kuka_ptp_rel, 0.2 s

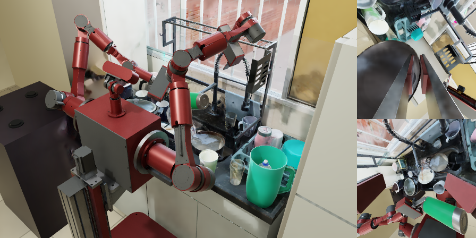R joints 50 123 -139 -62 -94 91 8, 518 -133 540, 33 51 -80, -26 -76 -59, 92. L joints -57 72 41 -127 18 16 61, 381 -16 370, 40 -83 -39, 83 14 54, 8. Camera -634 -850 1125, 63 53 -56, 64 -76 0

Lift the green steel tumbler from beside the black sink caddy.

R: GRIP(91.6)
L: PTP_REL {A1 0.34, A2 -0.25, A3 -1.03, A4 -3.18, A5 -5.07, A6 5.07, A7 -6.43}
L: GRIP(0.0)
